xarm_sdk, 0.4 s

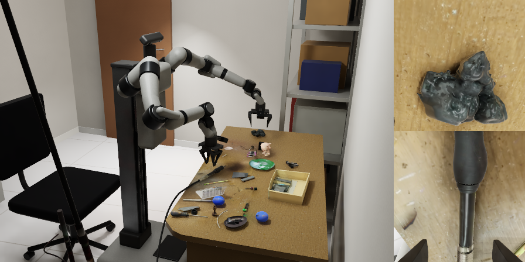R 329 -88 67, 0 0 -100, 94 -33 0, 42. L 431 490 76, 0 -1 -100, -97 -24 0, 89. Camera 851 -1642 821, -33 88 -34, 93 36 0
right.set_servo_cartesian([328.7, -88.3, 67.0, 180.0, -0.2, 70.6])
right.set_gripper_position(393)
left.set_servo_cartesian([431.5, 490.3, 76.4, 179.7, -0.3, -76.0])
left.set_gripper_position(843)

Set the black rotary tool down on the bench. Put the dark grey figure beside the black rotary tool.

right.set_servo_cartesian([330.9, -89.1, 60.1, 179.6, -0.2, 70.7])
right.set_gripper_position(389)
left.set_servo_cartesian([432.5, 494.5, 67.6, 180.0, -0.1, -76.0])
